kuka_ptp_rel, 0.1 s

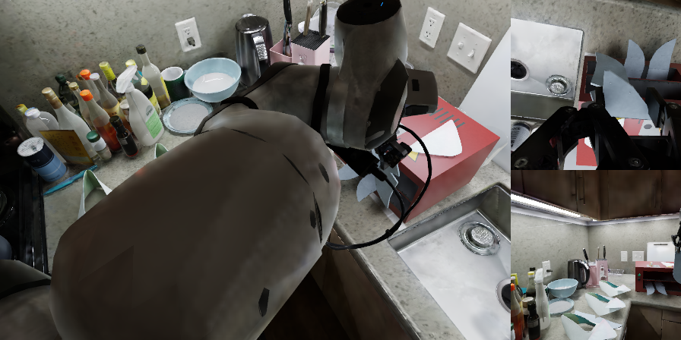R joints 8 -19 -41 -129 -22 128 32, 430 -326 332, 15 -21 -96, 78 63 -2, 44. Camera -11 -174 862, 60 13 -79, 8 -99 -10

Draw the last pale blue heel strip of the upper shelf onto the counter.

PTP_REL {A1 0.48, A2 -1.16, A3 0.67, A4 -1.06, A5 -0.56, A6 -0.12, A7 -0.06}
GRIP(5.0)
